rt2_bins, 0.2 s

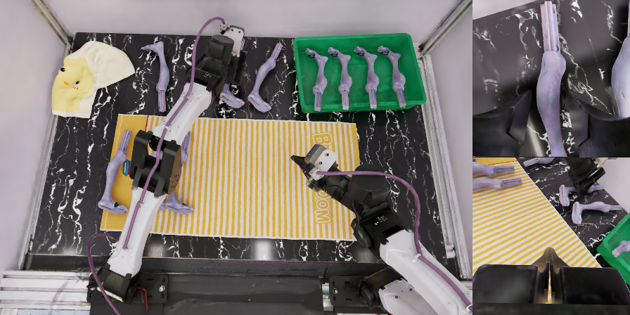R 302 -104 166, 64 72 -25, 77 -60 23, 0. L 636 60 19, 74 -25 -63, -31 -95 1, 51. Camera 63 40 911, 31 0 -95, 1 -100 1

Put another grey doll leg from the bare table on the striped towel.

0 128 128 128 128 128 128 255 129 128 128 128 128 128 103
